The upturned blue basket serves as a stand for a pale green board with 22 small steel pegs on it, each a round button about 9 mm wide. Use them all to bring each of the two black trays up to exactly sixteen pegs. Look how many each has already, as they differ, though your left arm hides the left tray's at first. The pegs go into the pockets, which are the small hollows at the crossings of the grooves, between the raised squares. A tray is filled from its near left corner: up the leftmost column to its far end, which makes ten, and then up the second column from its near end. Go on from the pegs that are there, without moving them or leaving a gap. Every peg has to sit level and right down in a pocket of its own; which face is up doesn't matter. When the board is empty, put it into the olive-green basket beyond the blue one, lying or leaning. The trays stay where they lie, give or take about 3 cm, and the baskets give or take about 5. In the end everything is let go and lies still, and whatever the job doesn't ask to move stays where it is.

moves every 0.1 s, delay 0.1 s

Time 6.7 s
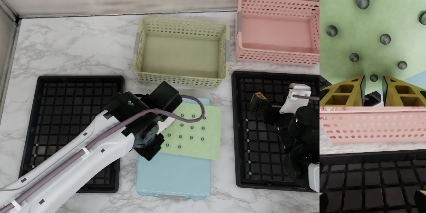C571 R586659313510546588599499489093 L489652275499600500575501434018

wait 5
L500502501500500500495
L500502501500500500495
L500502501500500501493
L499502501500500501494
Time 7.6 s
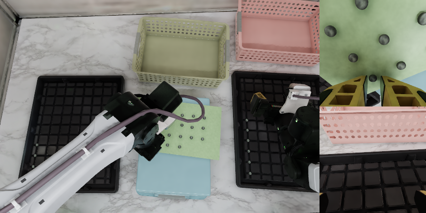C571 R586659313510546588599499489093 L489652275500600500575500434012

L499501501500500501495
L499502501500501501495
L498502501500501501495
L498502501500501501495
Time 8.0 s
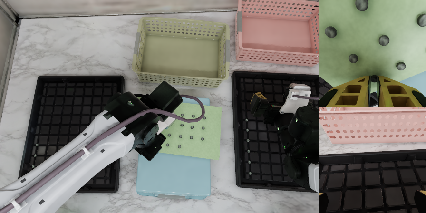C571 R586659313510546588599499489093 L489652275500600500575500434007

L498502500500501501495
L498502500500501501506
L498501500
L499501501
L498502500
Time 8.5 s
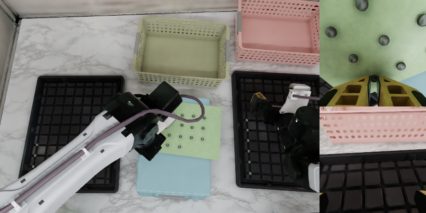C571 R586659313510546588599499489093 L489652275500600500575500434007

L498502501
L498502500
L499501500
L498501501
L498502501
L498502500
L499501500
L498501501
L498502501
R499491499496497499495 L499497501
R498482499492495498495 L498492500
R492467497488491496492 L490479502500498501500
R485452497485487494492 L482466503500495501500
R478462490482486494492 L470464505500493501500
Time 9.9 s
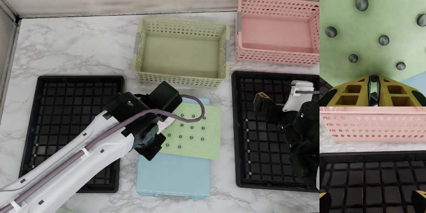C571 R585650314507551586600496494082 L489651276500600500576500435007

R474481480478487493492 L458464505501491501500
R470499473476487494492 L450467502500490501500
R470504471476488494492 L447474499500492501500
R472496473480489494492 L446483496498493502500
